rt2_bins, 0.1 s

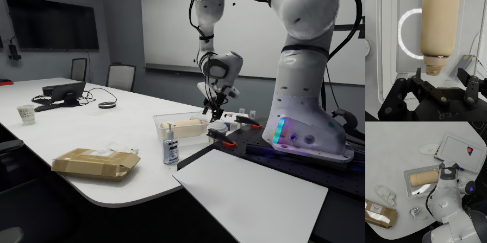R 422 -214 99, 38 2 -92, 83 -44 33, 81. Camera -113 623 431, 61 -72 -33, -76 -64 0

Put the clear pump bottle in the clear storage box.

0 126 147 132 149 128 141 58
